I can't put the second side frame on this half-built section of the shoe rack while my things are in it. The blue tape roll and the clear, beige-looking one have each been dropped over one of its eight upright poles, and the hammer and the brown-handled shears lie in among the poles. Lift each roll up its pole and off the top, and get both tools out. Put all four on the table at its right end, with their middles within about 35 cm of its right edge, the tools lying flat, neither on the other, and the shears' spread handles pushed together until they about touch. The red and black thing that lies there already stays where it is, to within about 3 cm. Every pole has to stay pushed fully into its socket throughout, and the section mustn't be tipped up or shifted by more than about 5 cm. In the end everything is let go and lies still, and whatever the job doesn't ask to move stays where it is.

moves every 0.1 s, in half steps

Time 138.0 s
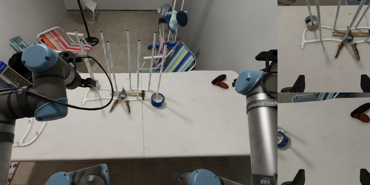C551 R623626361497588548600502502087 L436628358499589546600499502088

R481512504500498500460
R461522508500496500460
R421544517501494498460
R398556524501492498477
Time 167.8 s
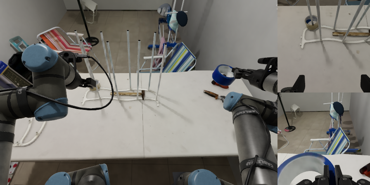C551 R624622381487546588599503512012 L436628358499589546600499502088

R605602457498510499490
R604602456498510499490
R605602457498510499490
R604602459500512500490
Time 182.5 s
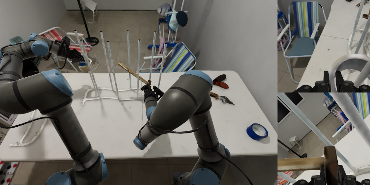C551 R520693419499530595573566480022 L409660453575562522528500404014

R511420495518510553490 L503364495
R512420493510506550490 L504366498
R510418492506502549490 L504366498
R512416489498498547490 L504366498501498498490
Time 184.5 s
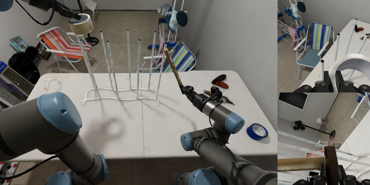C551 R566653379460531586549587492022 L435574417563564543557500418014

R650526494498522460490 L601506413494500506490
R649536496495528461490 L609524426496498507490
R650540498493530460490 L611534434496498507490
R647550499489534459490 L617548450
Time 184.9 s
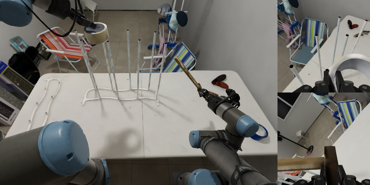C551 R594659379485541590567571479022 L455578404560568542557500418014

R646554501488538461490 L616556459
R645562502485544461490 L616568474
R642568503484546463490 L614572480
R640572502482550466490 L614574484
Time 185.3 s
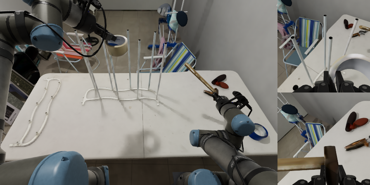C551 R621670379522548585573550453022 L476590398560568542557500418014

R638574502482550469490 L614574484
R638574502482552473490 L614576484
R637576500479554477490 L614576484
R638576498478556483490 L613578486
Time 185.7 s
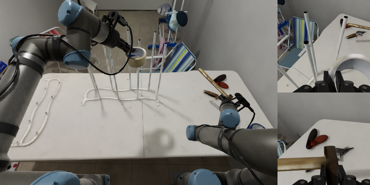C551 R647683379556551565558531425022 L497603395560568542557500418014

R638578495478556486490 L613578486
R638578495478556490490 L614580487
R636578494478556490490 L614578487
R636578494478558493490 L613580486
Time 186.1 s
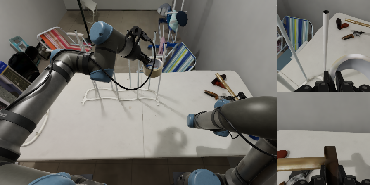C551 R672697379578553533529516406022 L518616393560568542557500418014

R635578491478558493490 L613578486
R630576492478554493490 L614580484
R623576492478552493490 L615578485
R585580494486538496490 L614580484
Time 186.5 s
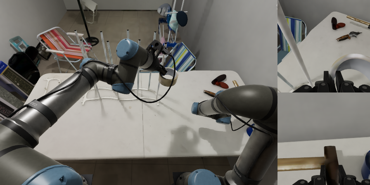C551 R695711378586551498496503400022 L539630390560568542557500418014

R557582494491526496490 L613580486
R522576495496508499490 L608576485
R512568496 L604570487
R501550498 L580554491
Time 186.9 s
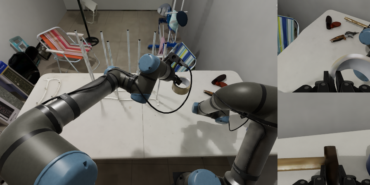C551 R700723377586550491489501401022 L559643387560568542557500418014

R499538497 L559540494
R501518498 L527520496
R499510497 L511510498
R501504498
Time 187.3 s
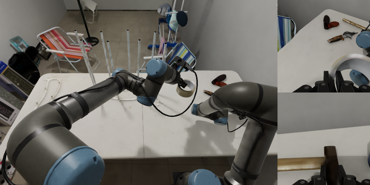C551 R700726377586550491489501401022 L564646387560568542557499418014

R501504498
R501504498
R498504499
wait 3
R500506500
R500510500
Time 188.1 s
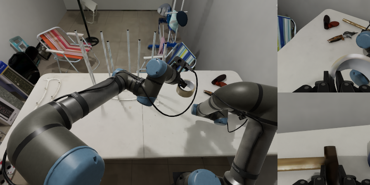C551 R700727377586550490489500401022 L564646387560568542557499418014

R500508500500500500517
R500502500500502500517
R500498500500502500517
R500498500500500500510
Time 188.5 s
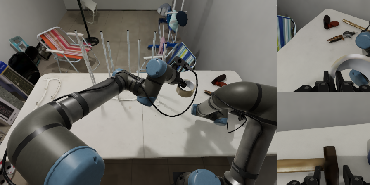C551 R700728377586550489488500401039 L564647387560568542557499418014

R493476503
R488456504
R498436499501506513500
R514428493502510523500
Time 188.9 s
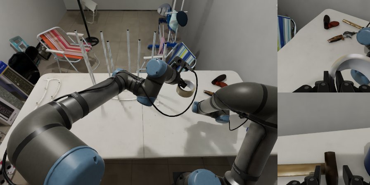C551 R700720377583554489487500401039 L564647387560568542557499418014

R537418488506516535500 L521514497
R545414487505516539500 L541528496
R553410485505520544500 L582550489
R553408485503520545500 L605564486500500500490
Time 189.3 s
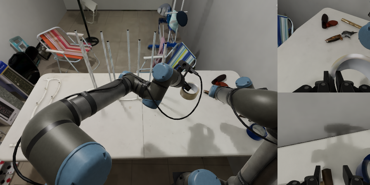C551 R708705375565574482476497403039 L573653385560568542558499418014

R554406483505520547500 L626578480
R554406483505520547500 L629580482
R543424485505516537500 L630582481
R534444489503512528500 L632582482
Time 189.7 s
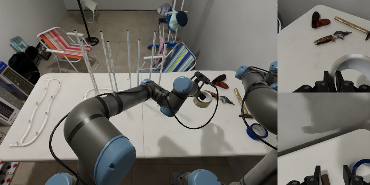C551 R717689373541589479467493406039 L597669382560569541558499418014

R514476493500506514500 L630582481
R508490496500502507500 L630582481502500501490
L630582481
L630582481
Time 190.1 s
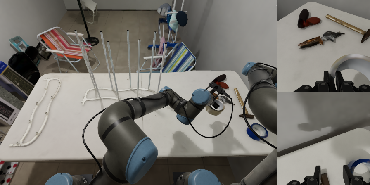C551 R718687372537591478466491406039 L621684379559569542558500418014

L630584481
L630586481
L630586481
L630584481
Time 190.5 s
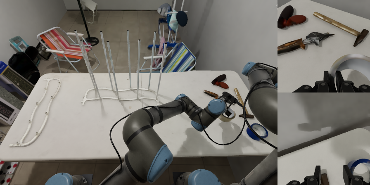C551 R718687372536591478466491406039 L645700375559569542558500418014

L610584482
L592586484
L552582491
L528574494
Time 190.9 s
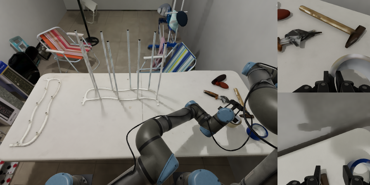C551 R718687372536591478466491406039 L660714373559569542558500418014

L506552499
L506532499
L503512499
hold
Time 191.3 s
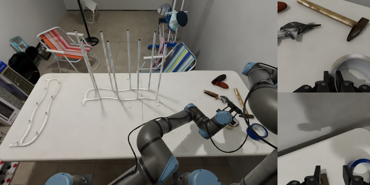C551 R718687372536591478466491406039 L660722373559569542558500418014

hold
hold
L501498498500498500516
L500498500500498500516
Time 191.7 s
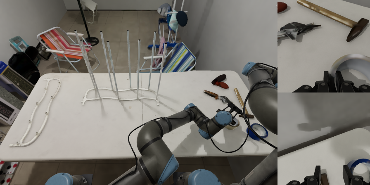C551 R718687372536591478466491406039 L660722373559569542558500419019

L500498500500500500516
L500500500499500502507
L492478494
L484456492
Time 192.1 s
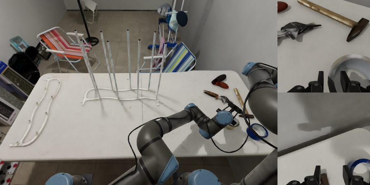C551 R718687372536591478466491406039 L660721373559569542558500419030

L461424472
L444404458
L442412457
L457430467
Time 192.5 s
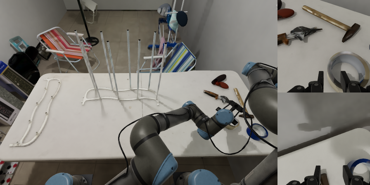C551 R718687372536591478466491406039 L650706366558570542558500419030

L479464484
L491480492
L500494500
L500496500
L500494500
L500494500
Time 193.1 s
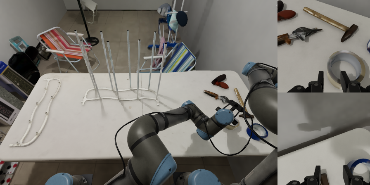C551 R718687372536591478466491406039 L649703364558569542558500419030

L500496500
hold
hold
hold
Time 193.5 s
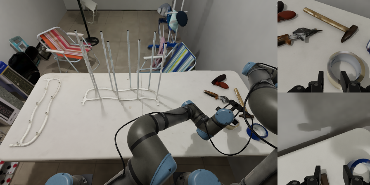C551 R718687372536591478466491406039 L649703364559569542558500419030

hold
hold
hold
hold
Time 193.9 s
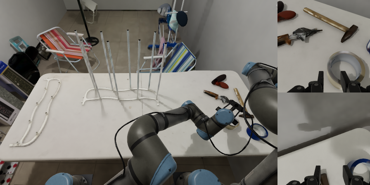C551 R718687372536591478466491406039 L648703364558569542558500419030

hold
hold
hold
hold
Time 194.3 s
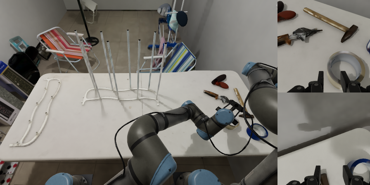C551 R718687372536591478466491406039 L648703364558569542558500419030

done
